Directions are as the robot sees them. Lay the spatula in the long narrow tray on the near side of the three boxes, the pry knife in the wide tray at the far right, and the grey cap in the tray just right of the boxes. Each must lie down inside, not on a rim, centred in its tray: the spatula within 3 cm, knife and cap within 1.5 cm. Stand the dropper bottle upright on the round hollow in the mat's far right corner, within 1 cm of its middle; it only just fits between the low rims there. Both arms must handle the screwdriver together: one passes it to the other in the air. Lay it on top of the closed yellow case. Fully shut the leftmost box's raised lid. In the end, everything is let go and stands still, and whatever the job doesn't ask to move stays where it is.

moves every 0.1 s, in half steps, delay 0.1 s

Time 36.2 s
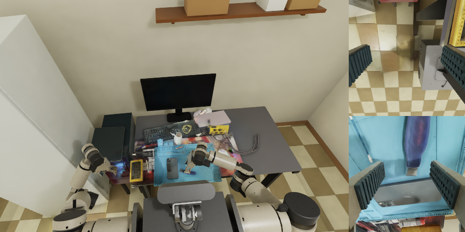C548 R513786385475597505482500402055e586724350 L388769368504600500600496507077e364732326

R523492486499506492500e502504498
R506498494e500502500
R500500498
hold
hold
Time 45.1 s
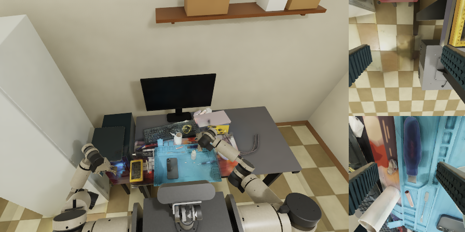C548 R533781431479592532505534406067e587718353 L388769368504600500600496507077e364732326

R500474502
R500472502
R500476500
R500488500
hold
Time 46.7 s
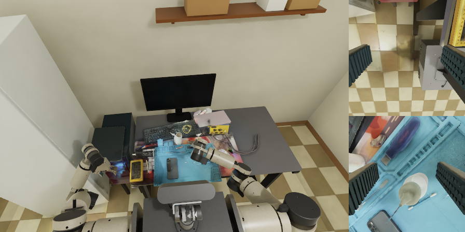C548 R530776414500590543583523450067e582723348 L388769368504600500600496507077e364732326

R481490453511444461500e481518481
R483488459510452469500e485516483
R486492469508466476500e491514485
R491496481505482486500e493506491
R497498492502494496500e498502498
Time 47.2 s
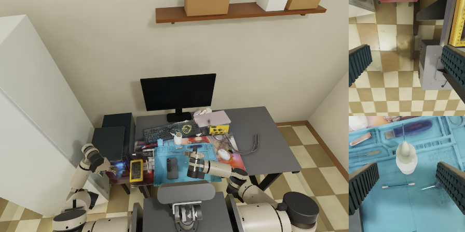C548 R526774405506586551599501486067e579727344 L388769368504600500600496507077e364732326

hold
hold
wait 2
R502510506
R503520512
R503524514
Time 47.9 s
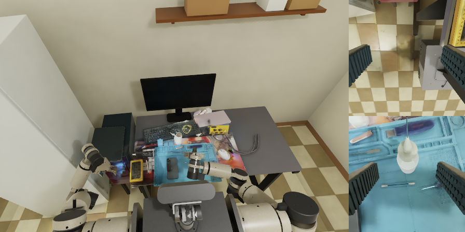C548 R526775405506585552599501487067e579727344 L388769368504600500600496507077e364732326

R503524514
R503518510
R503518510
R503522514
R503524514
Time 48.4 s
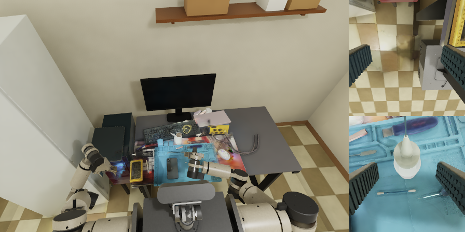C548 R527781409506585552599501487067e579728343 L388769368504600500600496507077e364732326

R503522512
R503518510
R502512506
R502508504
R500506504
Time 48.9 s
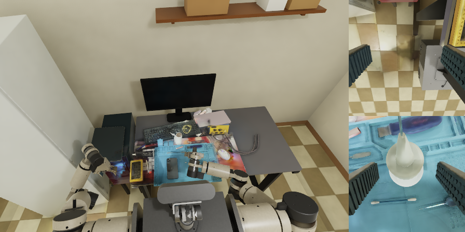C548 R527786412506585552599501487067e580729343 L388769368504600500600496507077e364732326

R500506504
R500502502500498498460
R500500500500498498460
R500500500500500500460
R500500500500500500462
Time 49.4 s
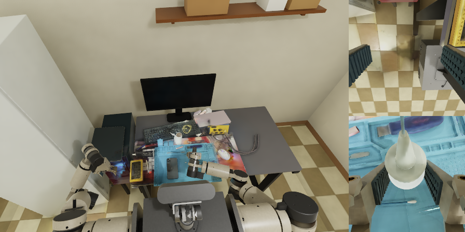C548 R528787412507585552599500488037e579729343 L388769368504600500600496507077e364732326

R500500500500500500465
R500500500500500500465
R500500500500500500465
R500488500
R500476500
R500472500
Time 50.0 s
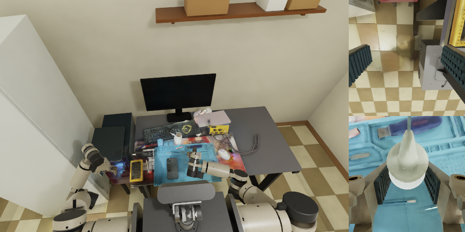C548 R528784412507585552599500487036e579728344 L388769368504600500600496507077e364732326

R500478500
R498478500
R498474500
R500472502
R500476502
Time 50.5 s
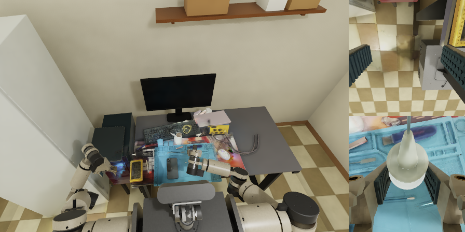C548 R528778412507585552599500487036e579726345 L388769368504600500600496507077e364732326

R498490500
hold
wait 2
R508502507e508502503
R530508526496494500490e527506510
R557514550494490500490e549510516
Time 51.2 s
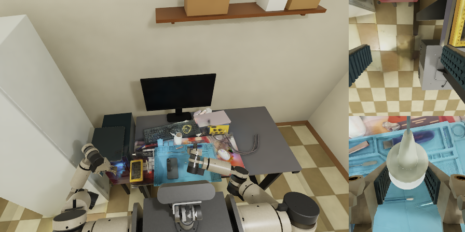C548 R530777415505586551600500490036e583726347 L388769368504600500600496507077e364732326

R579516566496488502490e567512517
R595514573500486502490e579514516
R605508574502488500490e579512512
R604502566502490498490e572508507
R582498552504492500490e558504504
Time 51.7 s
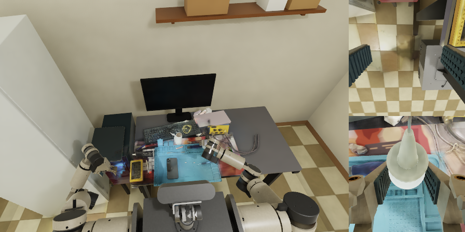C548 R555779434499586551600500503036e599728350 L388769368504600500600496507077e364732326

R552498530e536504501
R521500510e512502501
hold
hold
hold
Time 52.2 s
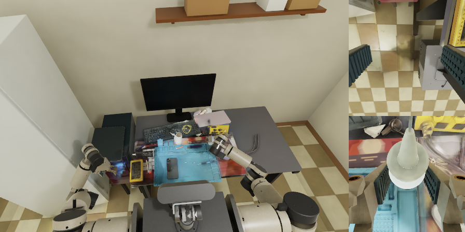C548 R562779437497585552600500504036e606729350 L388769368504600500600496507077e364732326

hold
R500512500 L500500500500500500473
R500524500 L500500500500500500473
R500526500 L500500500500500500480e470480496
R500522500 Le462474495
R500514500 L494500500
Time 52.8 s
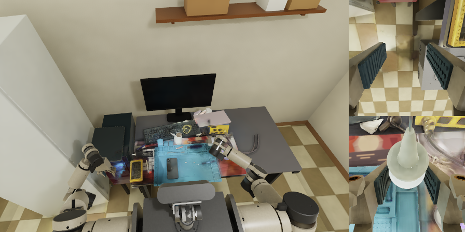C548 R562784438497585552600500504036e605731349 L388769368504600500600496507049e361730326

R500508500
R500506500e491512491
R500506500e489514491 Le462470495
R498506498500498500521 Le466472496
R500502498500498500521 L496500498
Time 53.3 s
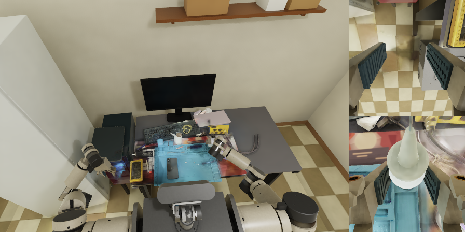C548 R562786438497585552600500505037e604732348 L388769368504600500600496507049e357727325

R500500500500500500519
R500500500500500500505
hold
hold
hold
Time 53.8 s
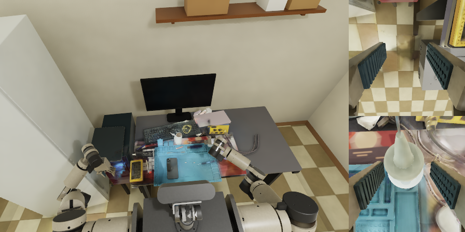C548 R562786438497585552600500505056e604733348 L388769368504600500600496507049e356727325

R500492496500500500520
R501486492500500500520
R501486492500500500513
R501488492 Le482482499
R498488494 Le478478498
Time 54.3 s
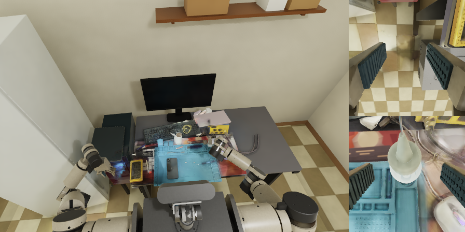C548 R562783436497585552600500505075e605733348 L389769368504600500600496507049e356726325

R498490494
R500492496
R502492496e490508493
R500492496e488508493
R496494496
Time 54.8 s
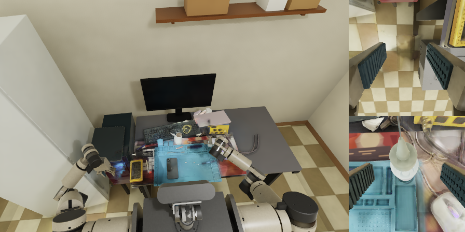C548 R562780434497585552600500505075e604733347 L388769368504600500600496507049e354724325

R500494496 Le486484499
R500494496 Le486484499
R500494498
R500496498
R500496498
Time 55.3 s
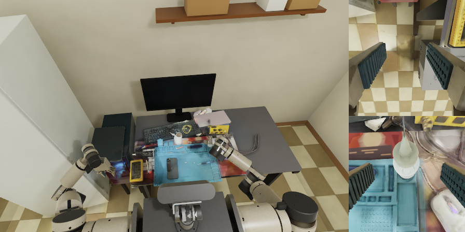C548 R562779433497585552600500505075e604734347 L388769368504600500600496507049e352722325

R500496498
R500496498e490506495
R500496498e488508493
R498498496
R500496496
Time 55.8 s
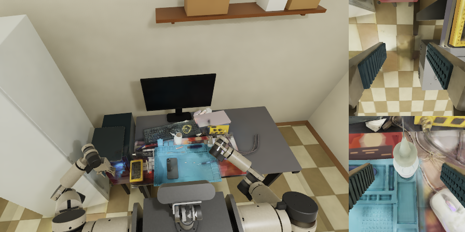C548 R562778433497585552600500505075e603734346 L388769368504600500600496507049e352722325

R500496498
R500496498
R500496498 Le492490499
R500496498 Le492490499
hold
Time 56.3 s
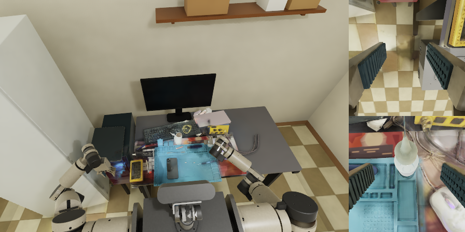C548 R562777432497585552600500505075e603735346 L388769368504600500600496507049e351721325

hold
hold
hold
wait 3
L511498509502496500500e511502509
L542492529508486503500e538510527
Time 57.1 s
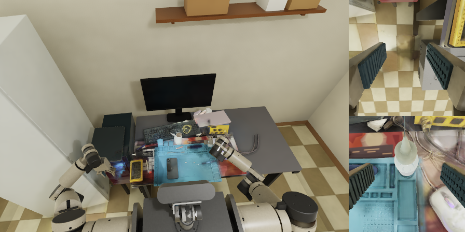C548 R562777432497585552600500505075e603735346 L389769368504600500600496508049e354721327

L575482547516478503500e569514545
L592470555520474501500e585512550
L589466548518476499500e581506546
L560474530512486499500e556502528
L523490512504496498500e521500510
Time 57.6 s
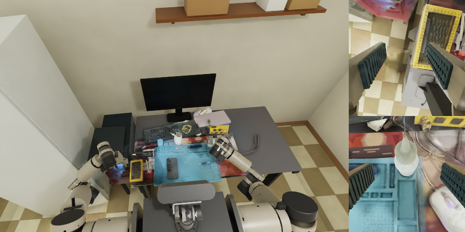C548 R562777432497585552600500505075e603735346 L409762381501599516596495528049e369724335

L504498502
hold
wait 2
L504502504502498500500e504502500
L513510517504496498500e510506501
L522520532504492496500e518510501
